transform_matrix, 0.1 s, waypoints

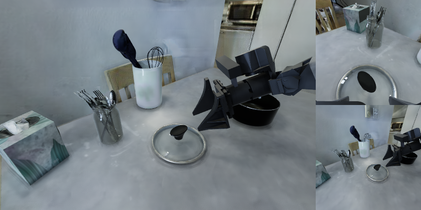R 591 141 90, 61 69 -39, 74 -67 -1, 73. Camera 393 475 373, 64 -56 -52, -67 -75 -2
matrix: 0.270 0.743 0.612 0.591 0.287 -0.669 0.686 0.141 0.919 -0.010 -0.394 0.090; gripper: 0.073

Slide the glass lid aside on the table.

matrix: 0.219 0.739 0.637 0.608 0.222 -0.673 0.705 0.163 0.950 -0.013 -0.311 0.070
